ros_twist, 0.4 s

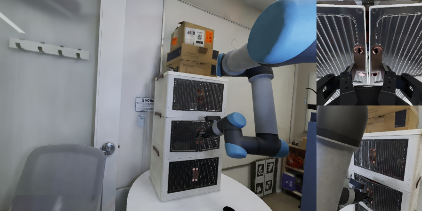R 588 -93 422, 86 -5 -51, -6 -100 0, 46. Camera -68 461 628, 94 -35 -3, -35 -94 6

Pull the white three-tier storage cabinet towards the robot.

twist: {linear: {x: -0.030, y: 0.000, z: 0.000}, angular: {x: 0.00, y: 0.00, z: 0.00}}
gripper: {position: 0.005}
